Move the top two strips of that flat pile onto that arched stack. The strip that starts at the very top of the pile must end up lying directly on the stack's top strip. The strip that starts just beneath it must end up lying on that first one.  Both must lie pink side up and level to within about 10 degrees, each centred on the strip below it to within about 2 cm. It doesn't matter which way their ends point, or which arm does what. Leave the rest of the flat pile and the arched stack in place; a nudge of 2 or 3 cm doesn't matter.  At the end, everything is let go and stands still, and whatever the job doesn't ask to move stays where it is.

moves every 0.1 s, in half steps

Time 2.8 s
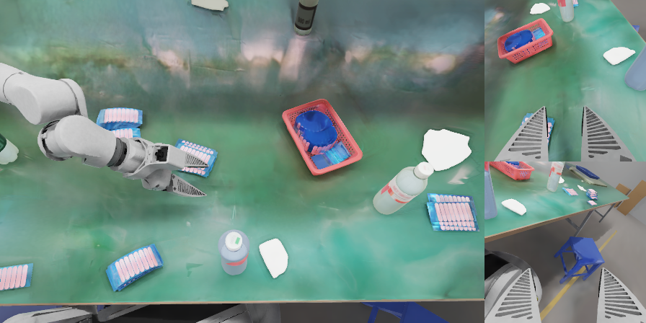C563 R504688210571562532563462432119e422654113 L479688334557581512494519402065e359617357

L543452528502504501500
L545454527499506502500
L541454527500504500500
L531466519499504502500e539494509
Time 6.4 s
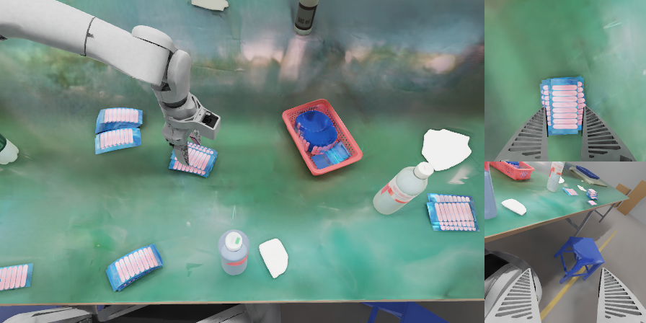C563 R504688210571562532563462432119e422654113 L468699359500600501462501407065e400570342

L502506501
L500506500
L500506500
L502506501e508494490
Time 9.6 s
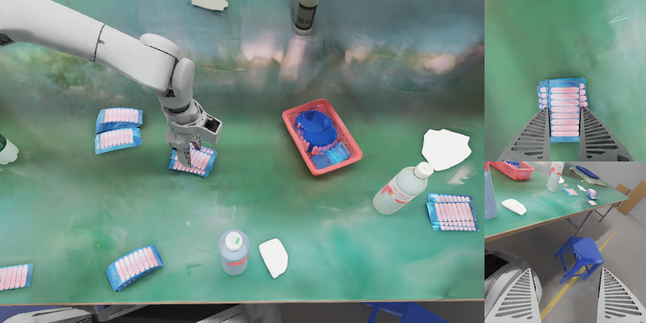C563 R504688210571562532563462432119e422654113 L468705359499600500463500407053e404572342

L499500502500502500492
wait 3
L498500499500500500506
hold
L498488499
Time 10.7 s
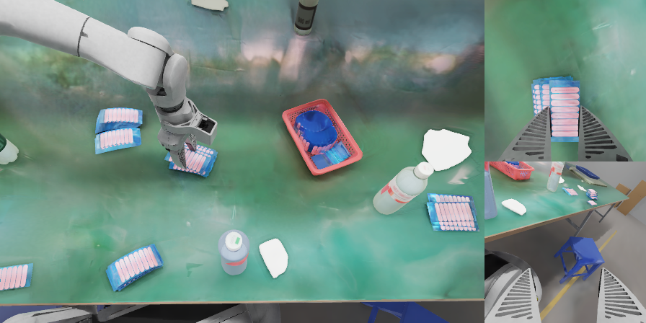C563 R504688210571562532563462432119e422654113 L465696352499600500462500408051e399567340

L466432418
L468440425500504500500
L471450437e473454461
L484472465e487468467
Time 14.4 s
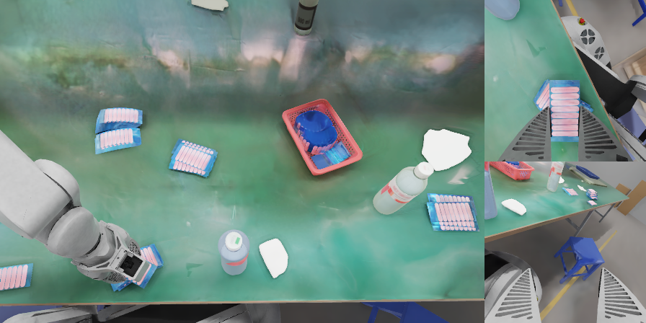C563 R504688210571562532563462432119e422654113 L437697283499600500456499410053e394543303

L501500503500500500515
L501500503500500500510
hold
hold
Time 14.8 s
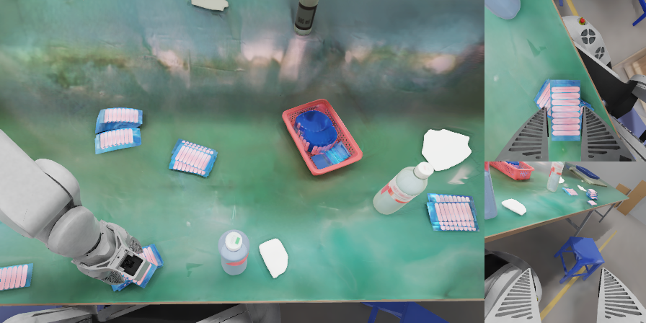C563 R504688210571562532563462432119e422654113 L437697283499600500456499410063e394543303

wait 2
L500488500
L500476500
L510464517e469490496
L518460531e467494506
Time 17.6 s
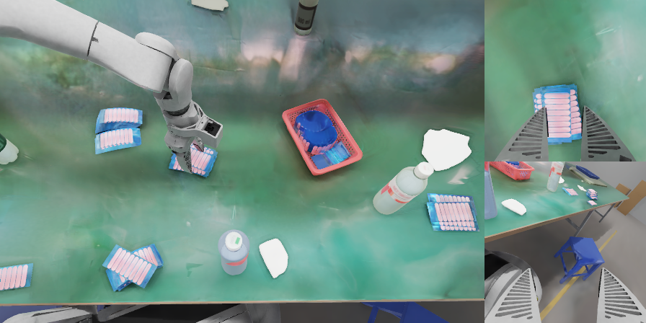C563 R504688210571562532563462432119e422654113 L469701356501600500461500408063e405566336

L483516543503494503500e504516512
L494506515e502508505
L499502504
hold
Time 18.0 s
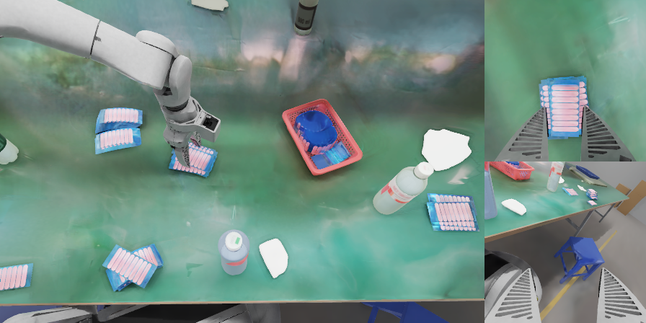C563 R504688210571562532563462432119e422654113 L468703360500600501463501407063e405568338

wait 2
L502502501
L502504501499502502500
L503506499
L503506499e495516517
L503506499e492518520
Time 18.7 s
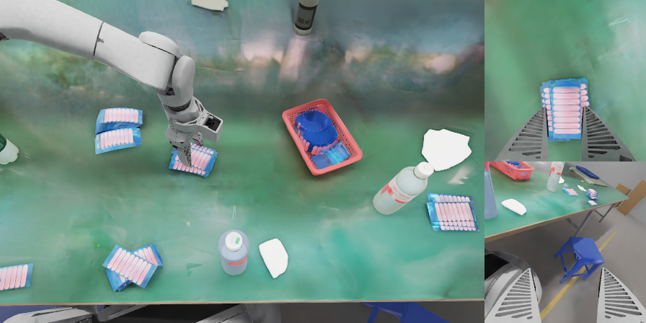C563 R504688210571562532563462432119e422654113 L469703360500600501462501408063e405569339

L492512499
L496510499
L499506497
L501504498
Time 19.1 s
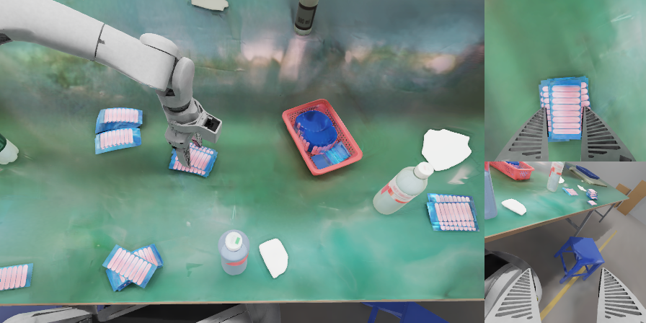C563 R504688210571562532563462432119e422654113 L468705360499600501462500407063e405571341

L499504497
L499504497e499510508
L499504497e499510508
L496504499
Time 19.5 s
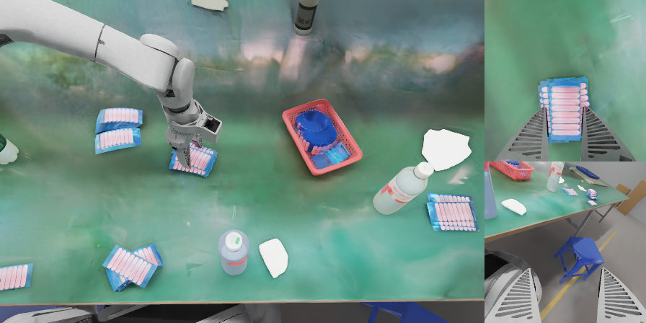C563 R504688210571562532563462432119e422654113 L468705360499600500462500407063e404572341

hold
hold
hold
L501500498499500502484
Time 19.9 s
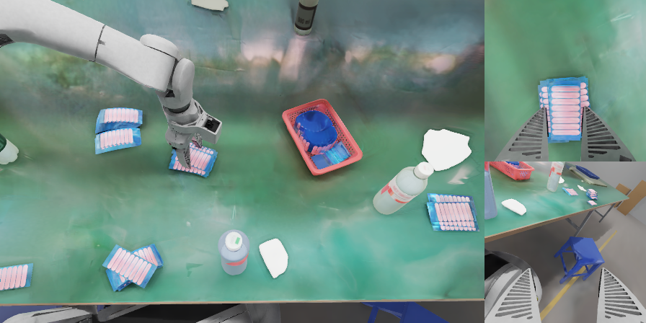C563 R504688210571562532563462432119e422654113 L468705360499600500462500408059e404572341

L500500500499500502484
L501500503500500500493
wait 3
L500500500500500500506
hold
L501486498
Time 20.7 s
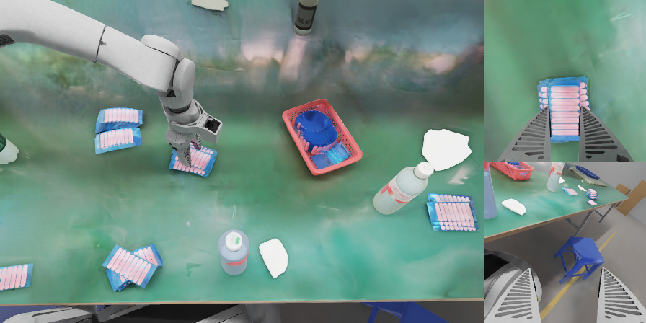C563 R504688210571562532563462432119e422654113 L468705360499600500462500408053e404571341

L501472498
L490456477
L480446453
L470438424500502500500
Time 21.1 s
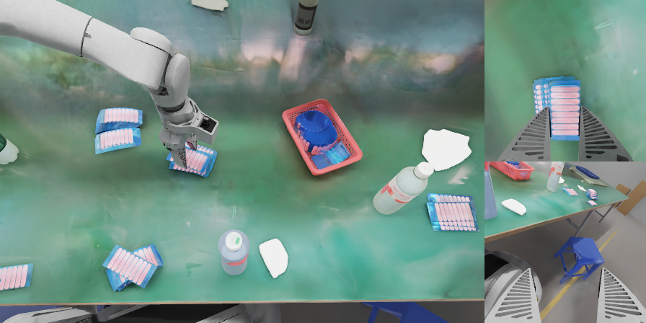C563 R504688210571562532563462432119e422654113 L465696353498600500462500408053e400566339

L463434414500504500500
L467442422
L472450435e471448454
L484472465e488462461
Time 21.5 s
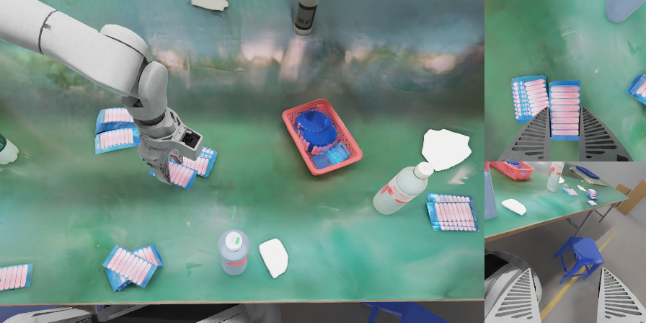C563 R504688210571562532563462432119e422654113 L459686339498600500461499408053e393559334

L503484493
hold
L497502497
L498502495
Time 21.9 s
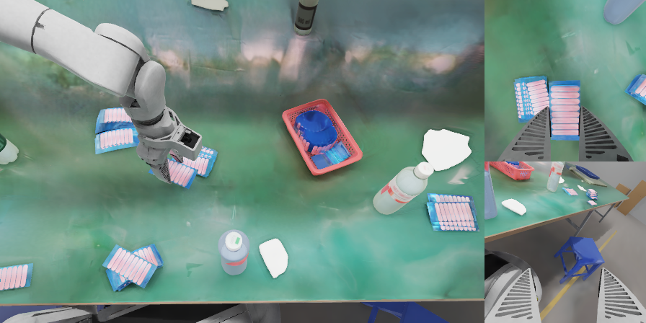C563 R504688210571562532563462432119e422654113 L459685339498600501460500408053e393557332

L498502495
hold
hold
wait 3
L501500492498502499500e498500499
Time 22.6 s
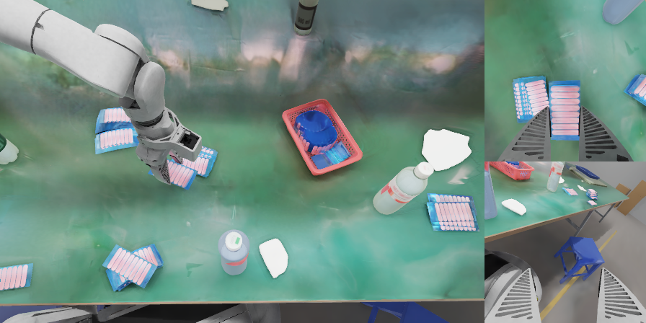C563 R504688210571562532563462432119e422654113 L459685338499600500460500408053e393557332

L504500467496506499500e499494493
L506500436497510497500e501486481
L507502408496514494500e503478471
L501506390496516494500e504474463
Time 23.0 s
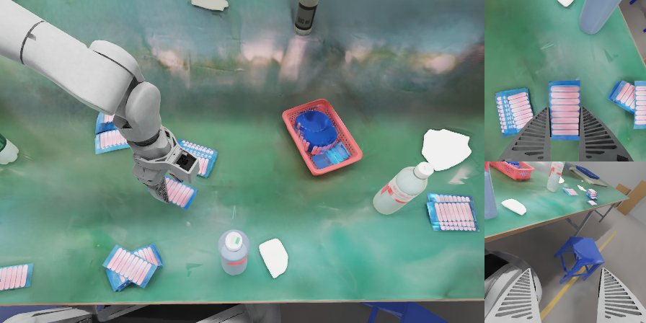C563 R504688210571562532563462432119e422654113 L460686323501600496454497411053e393554328

L491508378495514496500e505472455
L474512376496510499500e505472450
L460516385498506499500e502472447
L448520399e501472444
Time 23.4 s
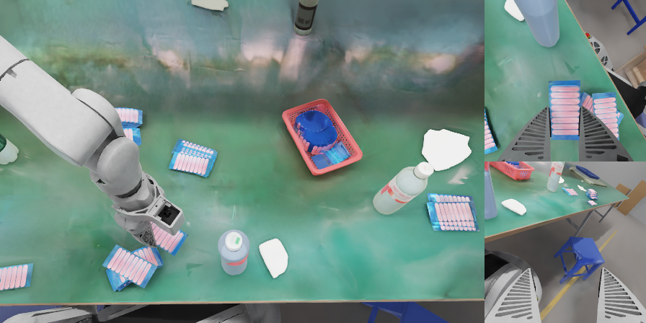C563 R504688210571562532563462432119e422654113 L454689297502600492450495414053e393549318

L441522416506500502500e501476444
L437524436507496503500e502480447
L436526460509494506500e501484453
L442522477509494506500e501488460
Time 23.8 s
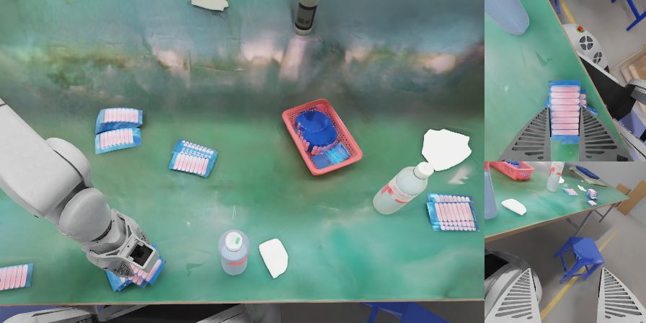C563 R504688210571562532563462432119e422654113 L441694284500600496453497412053e393545309

L455516489509494504500e499490470
L474510496506496502500e499494480
L489504500e499498491
hold
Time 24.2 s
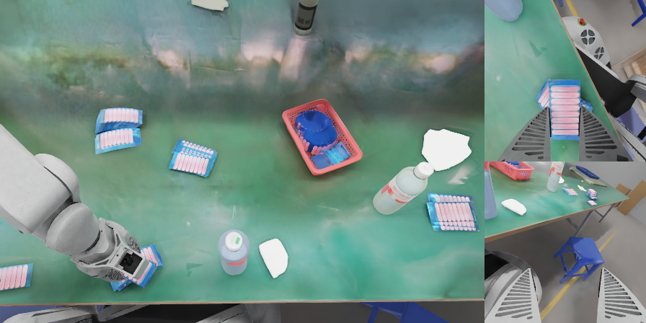C563 R504688210571562532563462432119e422654113 L437695283498600500456499410053e393544305

hold
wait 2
L500504500
L500508500
L498508499
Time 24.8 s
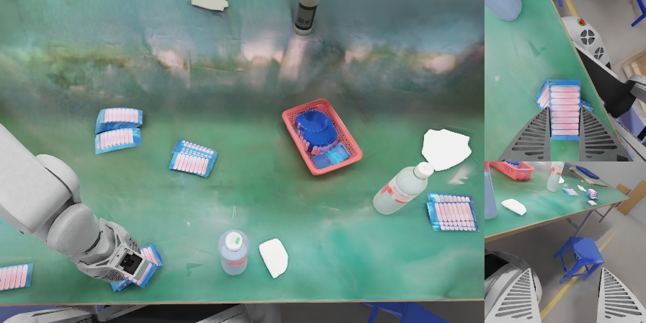C563 R504688210571562532563462432119e422654113 L437696283498600499456498410053e394544305

L499506502
L501504503
Le501498492
L501500503503500499514e499498491
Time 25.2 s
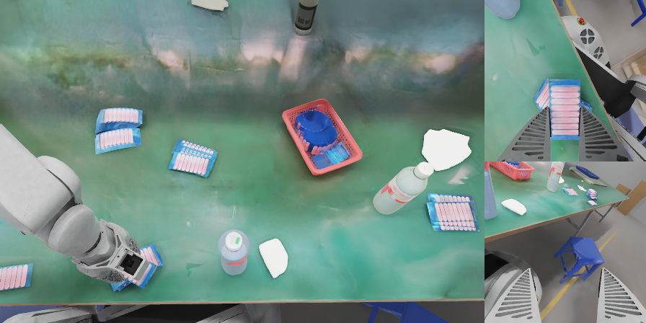C563 R504688210571562532563462432119e422654113 L436697283498600499456498410054e394544305

L501500503503502499513
L502500501500502500509
hold
hold
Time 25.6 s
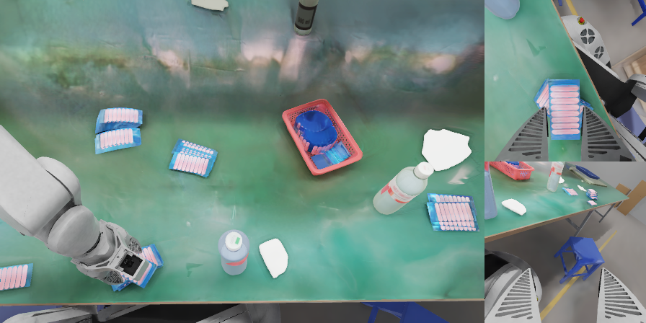C563 R504688210571562532563462432119e422654113 L436697283498600499455499411064e394544305

hold
L501490503
L501480503
L503458499
L503442497e450484480
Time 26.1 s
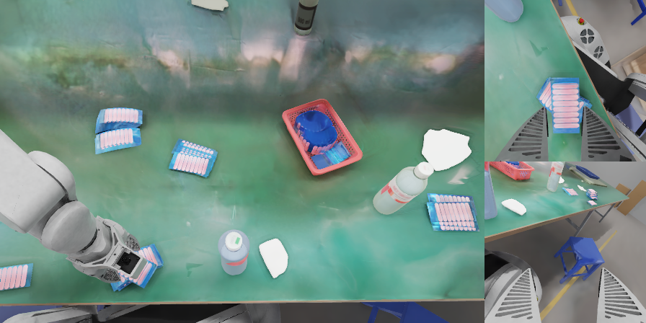C563 R504688210571562532563462432119e422654113 L436691283498600500455499411064e390543304

L503434497e444484478
L504432501
L504446500
L503460497
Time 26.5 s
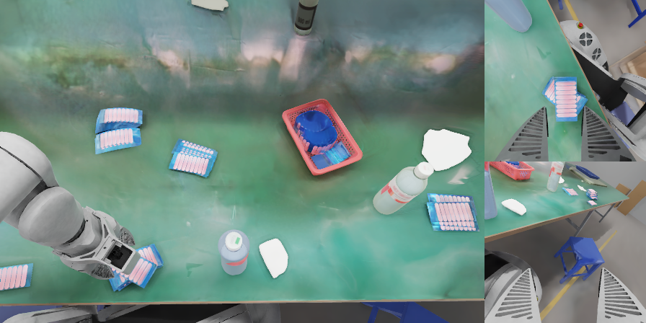C563 R504688210571562532563462432119e422654113 L436680284498600500455499411064e381540301

L501478496
L501492496e490496487
L500498496e494498487
hold
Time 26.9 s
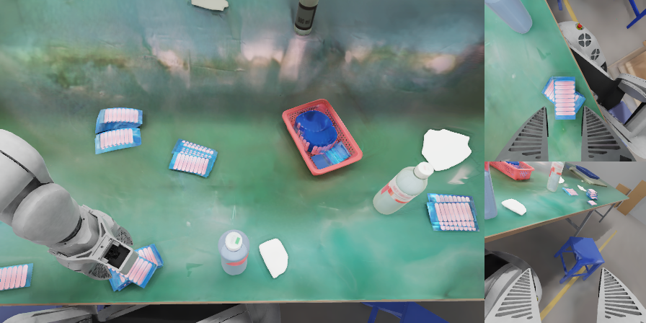C563 R504688210571562532563462432119e422654113 L436678283498600500455499411064e380540300

hold
hold
hold
hold
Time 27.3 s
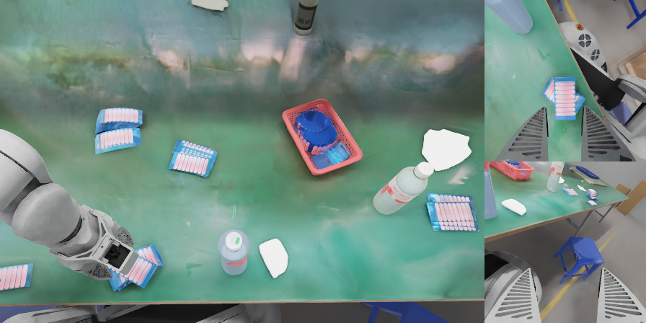C563 R504688210571562532563462432119e422654113 L436678283498600500455499411064e380540300

hold
hold
hold
hold
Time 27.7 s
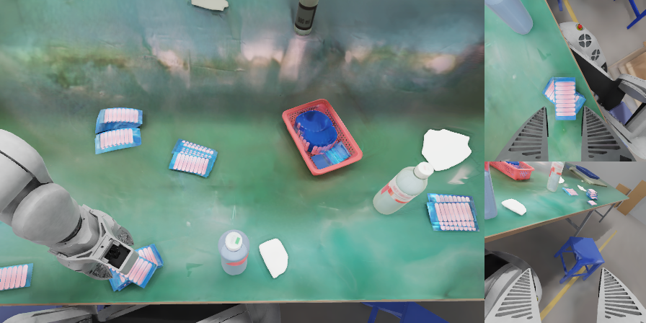C563 R504688210571562532563462432119e422654113 L437678283498600500455499411064e380540300

hold
hold
hold
hold
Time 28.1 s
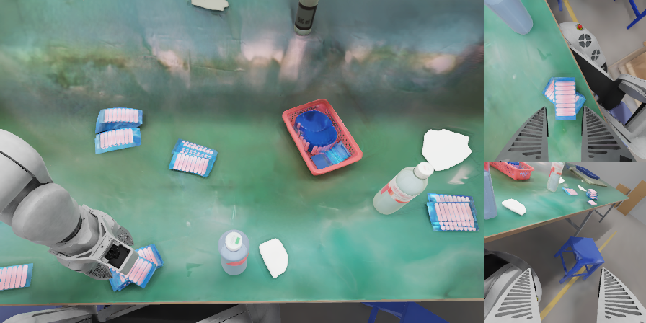C563 R504688210571562532563462432119e422654113 L437678283498600500455499411064e380540300

done
